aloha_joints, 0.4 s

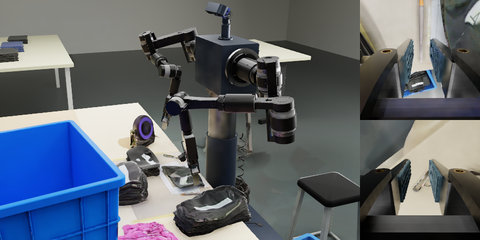R joints -20 60 -117 64 110 -57, 213 -263 75, 9 -36 -93, 61 75 -24, 24. L joints 8 21 -111 91 -92 149, 286 356 69, -16 3 -99, -19 -98 0, 21. Camera 851 1742 872, -32 -88 -34, -94 34 0
[0.147, 0.370, -1.929, 1.589, -1.598, 2.605, 0.25, -0.350, 1.047, -2.044, 1.114, 1.918, -0.989, 0.28]

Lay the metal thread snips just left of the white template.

[0.147, 0.370, -1.929, 1.589, -1.598, 2.605, 0.27, -0.315, 0.785, -2.063, 1.213, 1.767, -1.041, 0.31]
